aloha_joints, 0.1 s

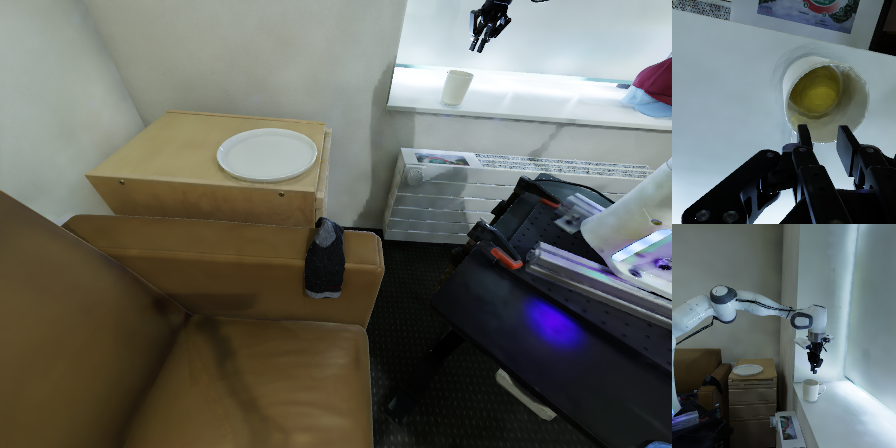R joints -5 53 -54 -77 49 107 -30, 563 -459 252, 6 7 -100, 57 82 10, 27. Camera 155 574 423, 48 -50 -72, -68 -73 6
[-0.085, 0.926, -0.951, -1.342, 0.852, 1.865, -0.517, 0.30]

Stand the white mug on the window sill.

[-0.068, 0.922, -0.963, -1.336, 0.826, 1.853, -0.486, 0.30]
